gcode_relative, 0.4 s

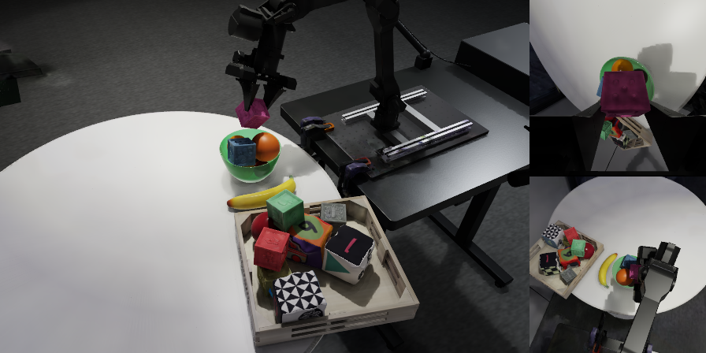R 429 -11 164, 43 29 -85, -87 -12 -48, 47. Camera 822 775 741, -35 -65 -67, -88 47 0

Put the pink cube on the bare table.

G91 G1 X-1.7 Y0.4 Z21.8 A0.0 B0.0 C0.0 S41.8
